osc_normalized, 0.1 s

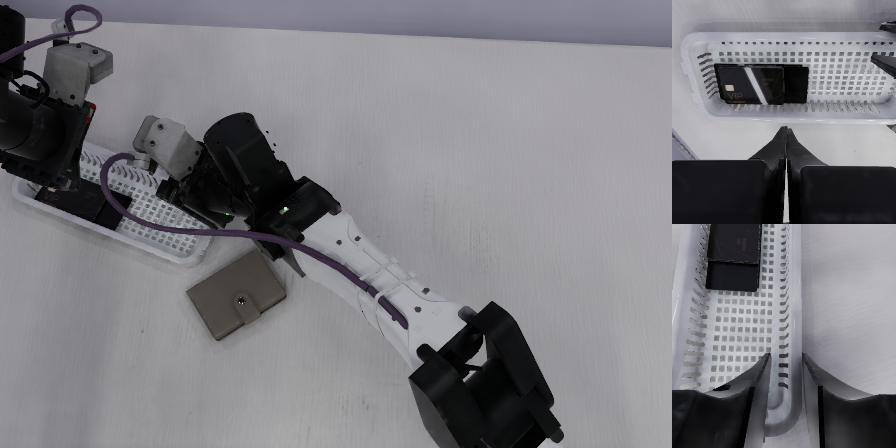R 471 209 37, 33 81 -49, 94 -31 14, 29. L 446 328 111, 32 -9 -95, -31 -95 -2, 0. Camera 138 0 752, 38 2 -92, 5 -100 0

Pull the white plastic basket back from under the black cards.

[0.001, -0.003, -0.003, 0.066, 0.035, 0.003, 0.34, -0.004, -0.023, -0.028, 0.001, 0.008, -0.003, 1.00]
